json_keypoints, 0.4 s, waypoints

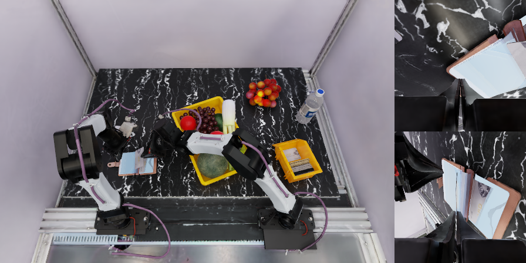R 248 244 57, 17 78 -60, 7 -62 -79, 0. L 253 360 15, 1 -18 -98, -54 -83 14, 0. Camera -172 14 963, 50 1 -86, 0 -100 -1
{"right": {"points": [227.7, 150.2, 128.9, 247.7, 250.4, 65.2, 249.2, 237.8, 49.1]}, "left": {"points": [252.2, 381.1, 133.2, 247.8, 351.5, 16.6, 258.6, 368.1, 13.7]}}

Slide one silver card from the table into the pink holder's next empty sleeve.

{"right": {"points": [225.8, 145.1, 130.5, 245.7, 245.2, 66.7, 247.1, 233.0, 51.0]}}
